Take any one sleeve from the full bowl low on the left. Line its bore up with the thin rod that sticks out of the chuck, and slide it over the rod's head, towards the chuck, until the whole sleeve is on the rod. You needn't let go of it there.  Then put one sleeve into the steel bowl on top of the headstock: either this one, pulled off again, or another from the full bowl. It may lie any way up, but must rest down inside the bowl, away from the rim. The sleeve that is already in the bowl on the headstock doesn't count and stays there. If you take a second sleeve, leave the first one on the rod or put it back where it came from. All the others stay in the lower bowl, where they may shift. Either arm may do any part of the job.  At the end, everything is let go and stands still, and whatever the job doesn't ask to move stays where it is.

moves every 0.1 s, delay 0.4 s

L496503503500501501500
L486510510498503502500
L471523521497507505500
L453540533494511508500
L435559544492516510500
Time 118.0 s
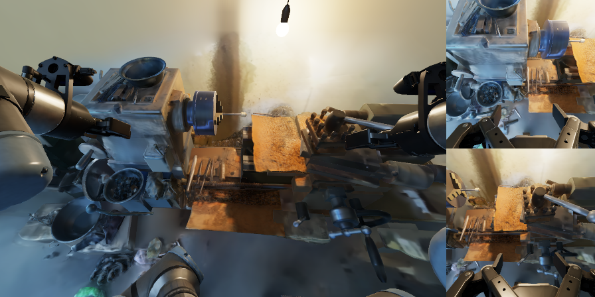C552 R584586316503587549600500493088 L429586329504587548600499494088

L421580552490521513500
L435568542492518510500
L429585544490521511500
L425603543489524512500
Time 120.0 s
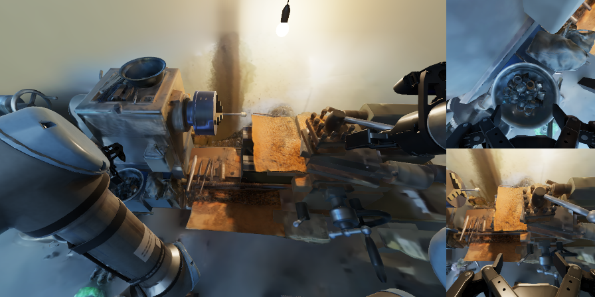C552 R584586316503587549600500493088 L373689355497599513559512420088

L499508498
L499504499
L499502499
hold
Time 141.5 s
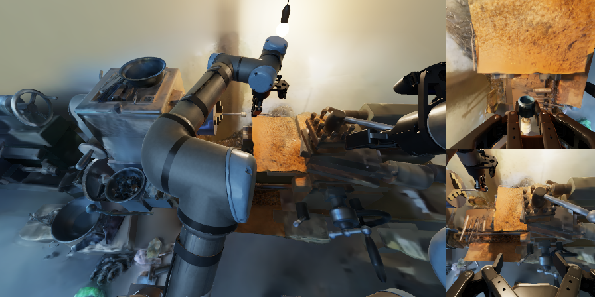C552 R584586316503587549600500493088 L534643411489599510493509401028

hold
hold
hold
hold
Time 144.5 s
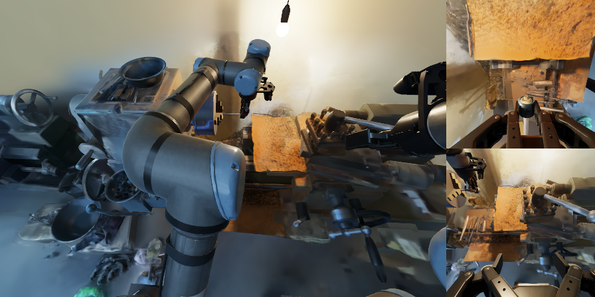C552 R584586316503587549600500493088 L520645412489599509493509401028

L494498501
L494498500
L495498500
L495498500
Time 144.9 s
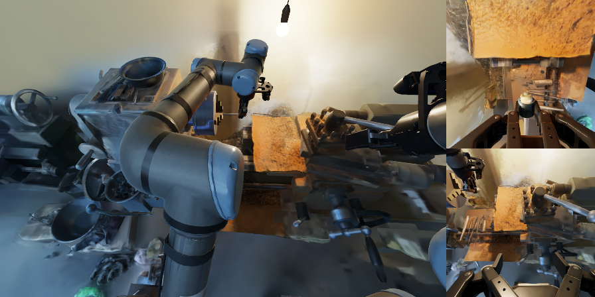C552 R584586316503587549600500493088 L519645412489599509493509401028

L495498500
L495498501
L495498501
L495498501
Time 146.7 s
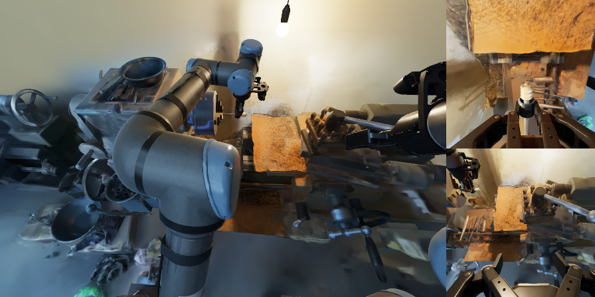C552 R584586316503587549600500493088 L515645413489599509493509401028

hold
L502501500
L504502500
L508502500
L512502500
L515503499
L517503499
L518502499
L518502499
L518502499
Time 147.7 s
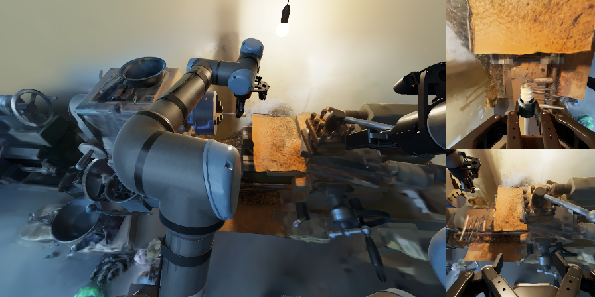C552 R584586316503587549600500493088 L516644413489599510493509401028

L518502499
L518502499
L518502499
L518503499
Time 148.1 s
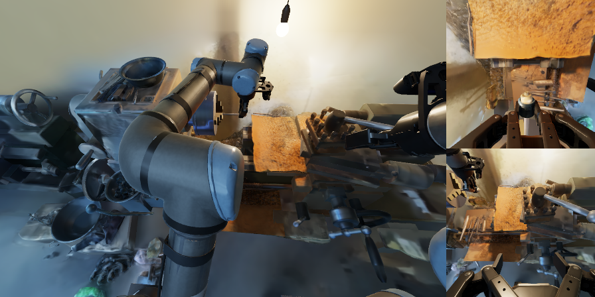C552 R584586316503587549600500493088 L520645412489599510493509401028

L518503499
L519503499
L520503499
L521500499
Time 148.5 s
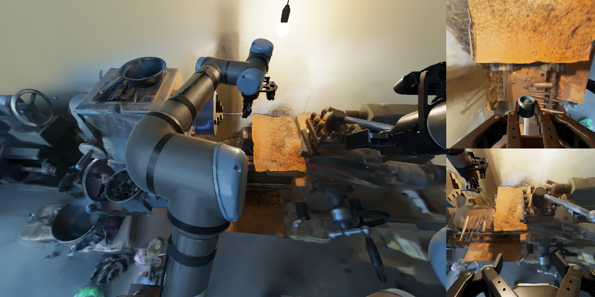C552 R584586316503587549600500493088 L524644412489599510493509401028

L522498498
L519498498
L514486497501496499490
L510475496502492498490
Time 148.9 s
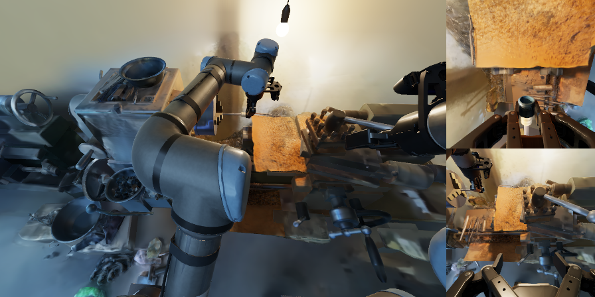C552 R584586316503587549600500493088 L528645412489599510493509401028

L503456494503486496490
L499438492504482495490
L487424491505478494490
L477417490506476493490
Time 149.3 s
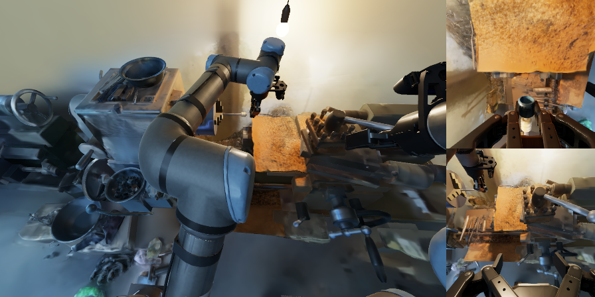C552 R584586316503587549600500493088 L532643411489599510494509401028

L466414490506474493490
L471434492505480494490
L467434492505480494490
L465434492505479494490
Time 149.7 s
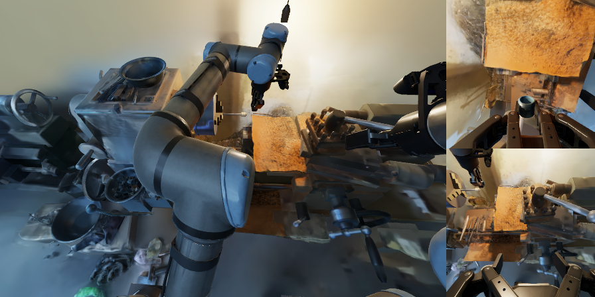C552 R584586316503587549600500493088 L532630410491599512508512401028

L460429491505477493490
L468443493504482495490
L477460495503487496490
L487476497502493498490
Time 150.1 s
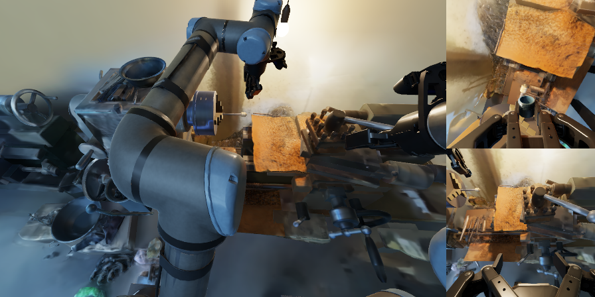C552 R584586316503587549600500493088 L525613408494599515527516405028

L493488498501496499490
L497494499
L499497500
hold
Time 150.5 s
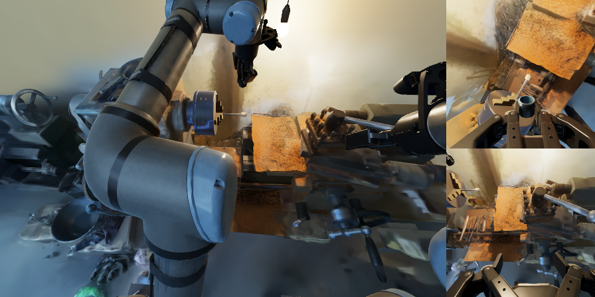C552 R584586316503587549600500493088 L517599406496598517542517411028

hold
hold
hold
hold
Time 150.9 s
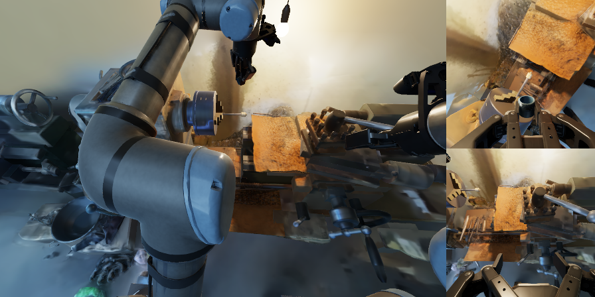C552 R584586316503587549600500493088 L516597406496598518544518412028

L500502500
L500502500
L500502500
hold
L490501506500497499490
L462498521503486496490
L419494541506470491490
L370489559510453486490
L384487550509458488490
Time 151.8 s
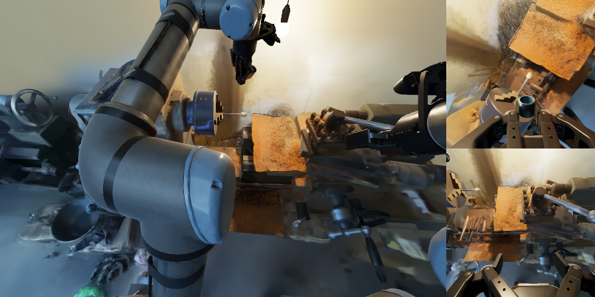C552 R584586316503587549600500493088 L516596406496598518545518412028

L349483554512448485490
L385486538509461489490
L352482539512451486490
L385485527509463489490
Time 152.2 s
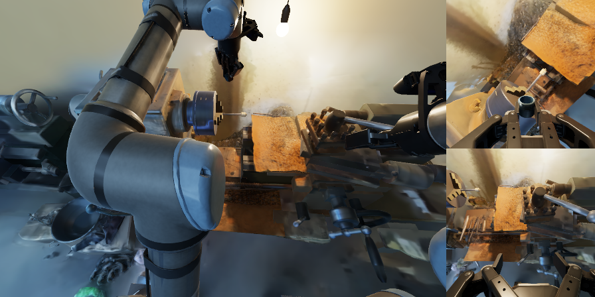C552 R584586316503587549600500493088 L500596415498598521562517424028

L355482525512454487490
L389485516509465490490
L369483512511460488490
L368483506512460488490
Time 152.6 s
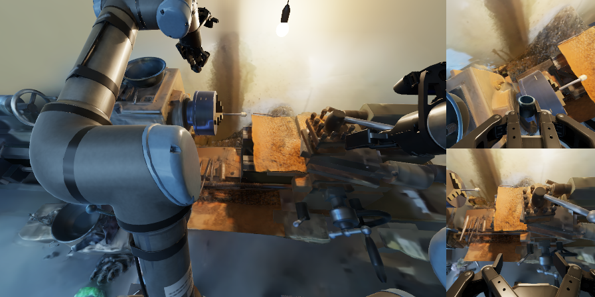C552 R584586316503587549600500493088 L468593426499596528588514454028

L395485502510468491490
L414487499508474493490
L445490498505483495490
L468492498503490497490
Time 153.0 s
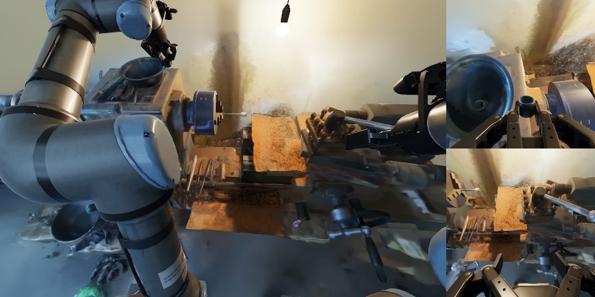C552 R584586316503587549600500493088 L438591432498593535599508486028

L483494498502495498490
L492495499501497499490
L496495499
L498496499
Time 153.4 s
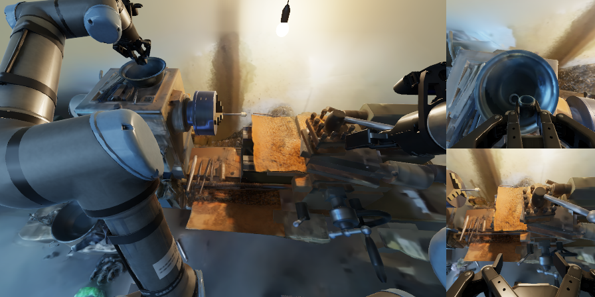C552 R584586316503587549600500493088 L416588433495591541600501510028

L499496499
L500496499
L501497499
L501499500
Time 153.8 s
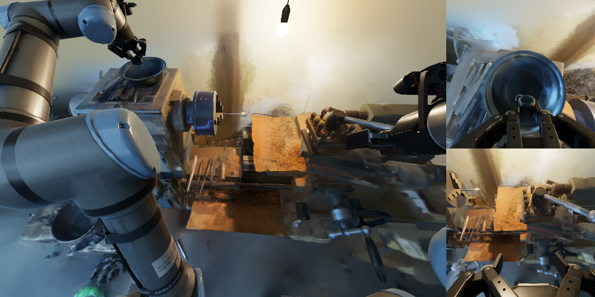C552 R584586316503587549600500493088 L413588433495591541599500513028

hold
hold
hold
L500506504
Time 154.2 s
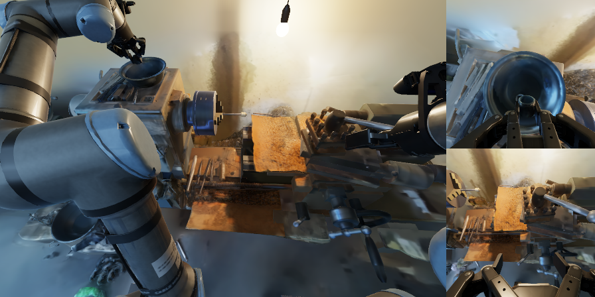C552 R584586316503587549600500493088 L412587432494591541599500514028

L499510508
L498515512
L497516513
L497518514
L497519514
L497520515
L496521516
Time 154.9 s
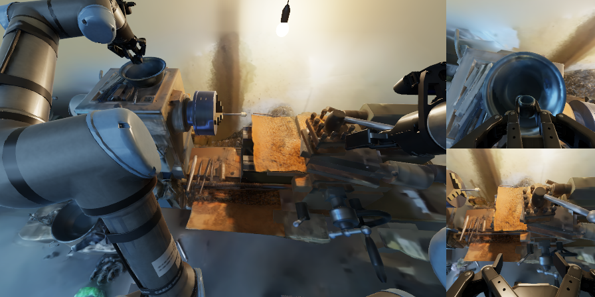C552 R584586316503587549600500493088 L412588434494591542599500514028

L496521516
L496522516
L496520514
L497520513
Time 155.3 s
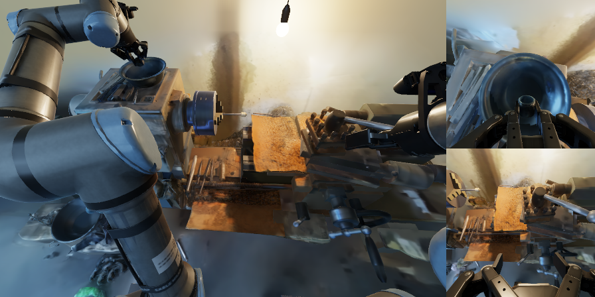C552 R584586316503587549600500493088 L412592437495591542599500514028

L497520511
L498520509
L498519508
L498519507
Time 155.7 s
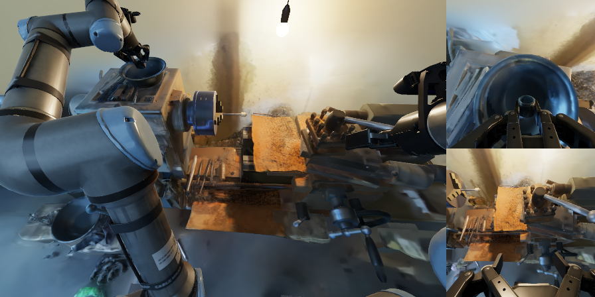C552 R584586316503587549600500493088 L411596440495591542599500514028

L499518506
L499517506
L499516505
L499515505
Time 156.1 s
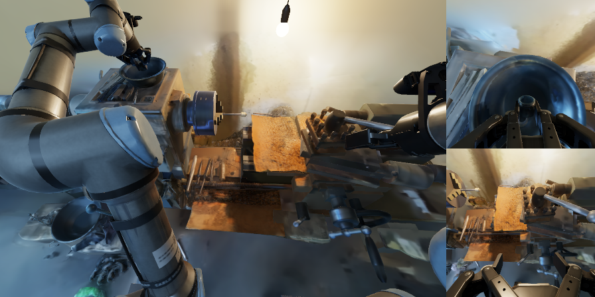C552 R584586316503587549600500493088 L410600443494591542599500514028

L499514504
L499513504
L499512503
L499511503
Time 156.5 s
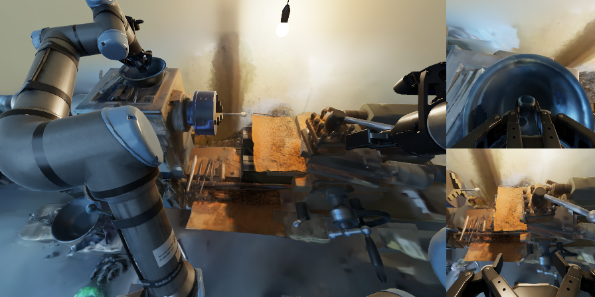C552 R584586316503587549600500493088 L410603444494591542599500514028

L499510502
L499510502
L500509501
L500509501
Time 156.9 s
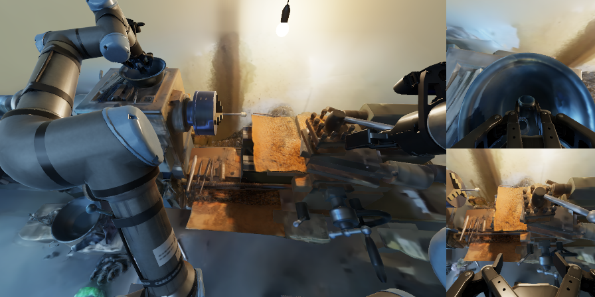C552 R584586316503587549600500493088 L410606445494591542599500514028

L500509501
L500509501
L500508501
L499508501
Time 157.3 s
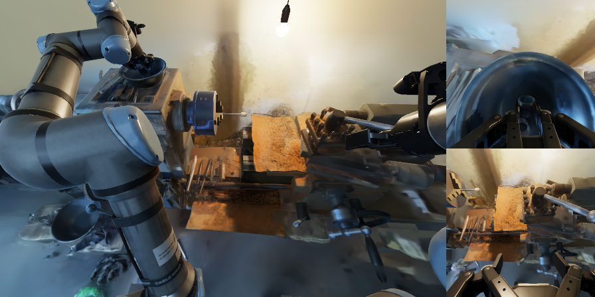C552 R584586316503587549600500493088 L410607445494591542599500514028

L499508501
L499508501
L499508501
L499508501
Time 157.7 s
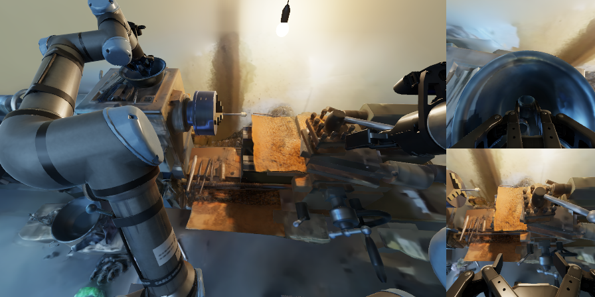C552 R584586316503587549600500493088 L410608445494591542599500514028

L499508501
L500508501
L500507501
L500506501
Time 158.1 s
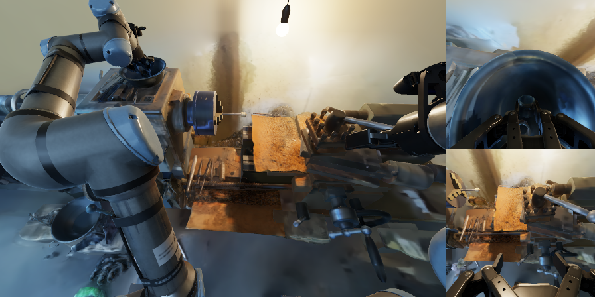C552 R584586316503587549600500493088 L410609445494591542599500514028

L500505500
L500504500
L500504500
L500503500
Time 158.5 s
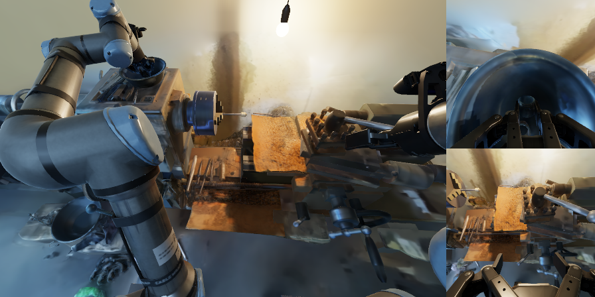C552 R584586316503587549600500493088 L410610445494591542599500514028

hold
hold
hold
hold
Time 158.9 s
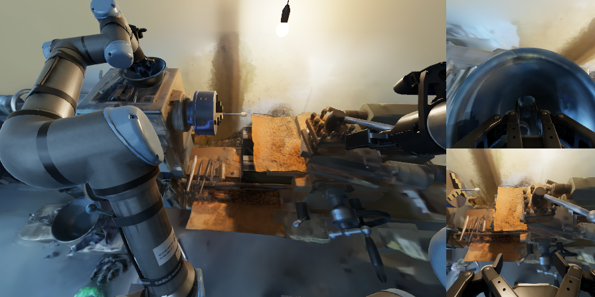C552 R584586316503587549600500493088 L410611446494591542599500514028

L500499500500500500514
L500499500500500500513
L500499500500500500513
L500499500500500500513
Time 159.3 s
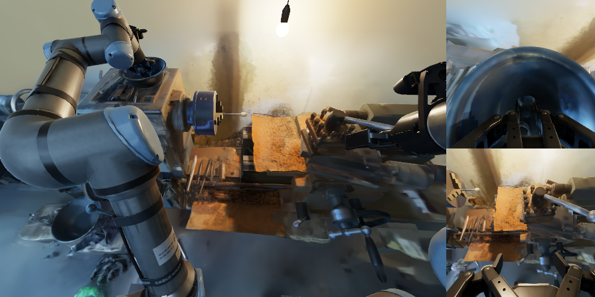C552 R584586316503587549600500493088 L410611446494591541599500514028

L500499500500500500513
hold
hold
hold
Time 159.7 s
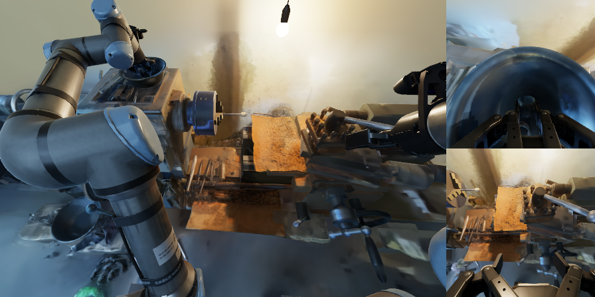C552 R584586316503587549600500493088 L410611446494591541599500514034

hold
hold
hold
hold
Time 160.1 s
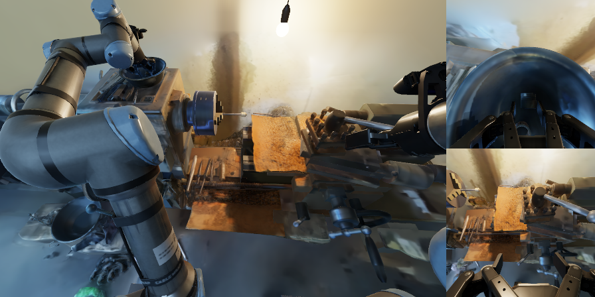C552 R584586316503587549600500493088 L410611446494591541599500514041

hold
L500492498
L500484496
L501468493
L501453489
L502436485
L502424482
L502421481
L502421481
L502440485
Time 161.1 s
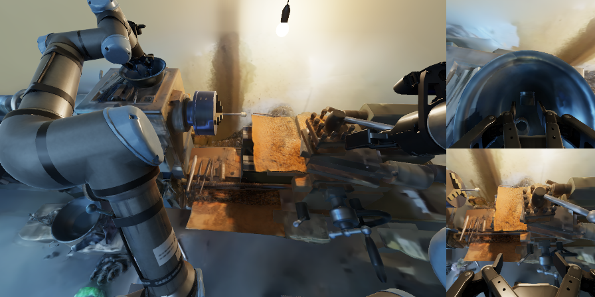C552 R584586316503587549600500493088 L410605444495591541599500514041

L501458489
L500476493
L500488496
L499494498
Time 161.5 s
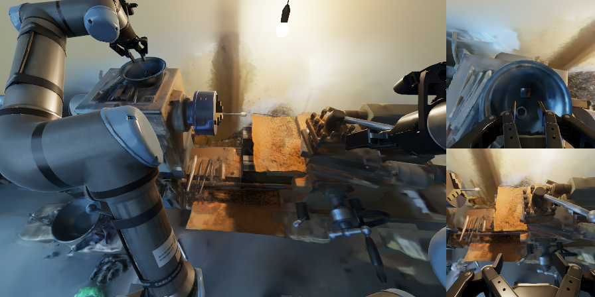C552 R584586316503587549600500493088 L411588440494591541599500514041

L499497499
L499498500
hold
hold
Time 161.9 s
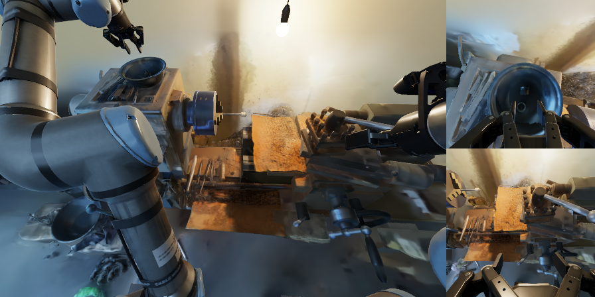C552 R584586316503587549600500493088 L411580438494591541599500514041

hold
hold
hold
hold
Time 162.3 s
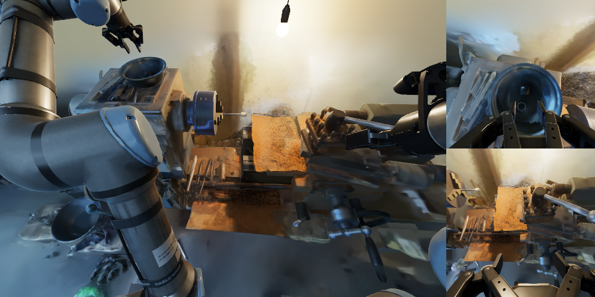C552 R584586316503587549600500493088 L411579438494591541599500514041

hold
hold
hold
hold
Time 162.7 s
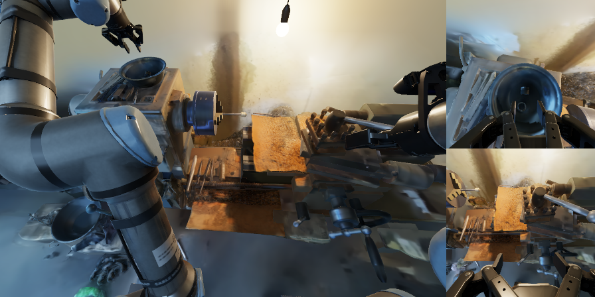C552 R584586316503587549600500493088 L411579438494591541599500514041

hold
hold
hold
hold
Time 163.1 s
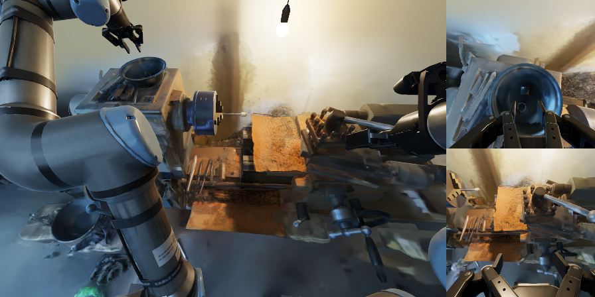C552 R584586316503587549600500493088 L411580438494591541599500514041

hold
hold
hold
hold
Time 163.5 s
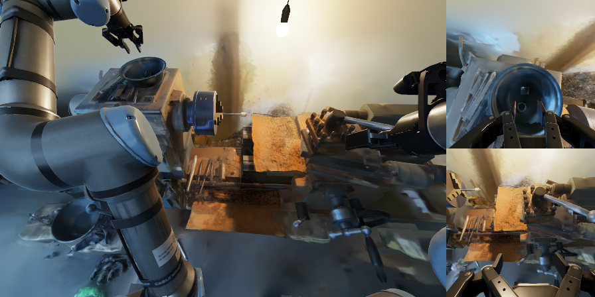C552 R584586316503587549600500493088 L411580438494591541599500514041

done
